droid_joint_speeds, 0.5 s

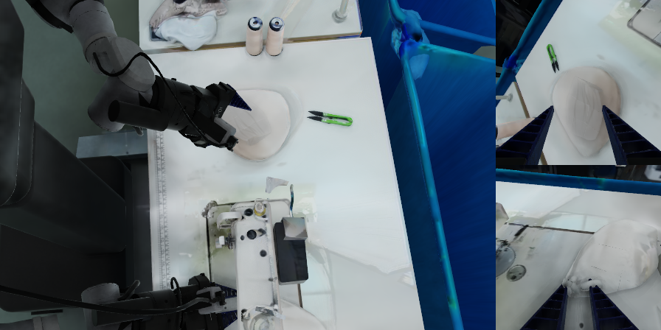R joints 16 -27 11 -97 -7 7 -78, 363 -302 11, 88 8 -47, 13 -99 6, 29. L joints -25 20 -54 -114 -17 87 74, 387 53 102, 71 -1 -70, -54 -66 -53, 68. Camera 370 -319 1057, 3 28 -96, 100 -9 0

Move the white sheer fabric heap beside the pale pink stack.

[0.00, 0.01, 0.00, 0.00, 0.01, 0.01, 0.00, 1.00, 0.25, 0.25, 0.15, -0.54, 0.00, 0.00, -0.16, 0.34]
